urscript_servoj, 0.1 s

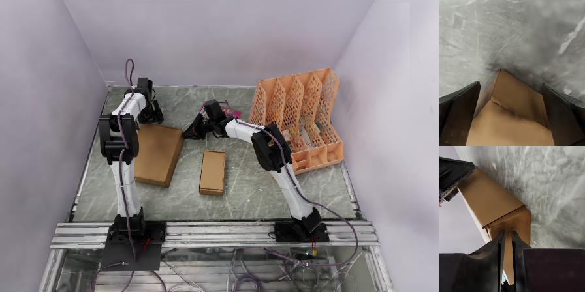R joints 37 144 108 -3 -31 70, 423 156 41, 22 80 -55, -19 -52 -83, 10. L joints 0 129 103 -46 -12 -20, 477 329 37, 31 20 -93, 39 -92 -7, 85. Camera -186 43 943, 52 -4 -85, -1 -100 4
servoj([0.6403, 2.5157, 1.8795, -0.0569, -0.5404, 1.2205]) # right
rq_move(226) # right
servoj([0.0054, 2.2456, 1.8053, -0.8065, -0.2178, -0.3488]) # left
rq_move(19) # left

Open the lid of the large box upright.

servoj([0.6234, 2.4260, 1.8078, -0.0439, -0.5661, 1.1953]) # right
rq_move(227) # right
servoj([-0.0446, 2.2114, 1.7824, -0.8109, -0.1735, -0.4054]) # left
rq_move(22) # left
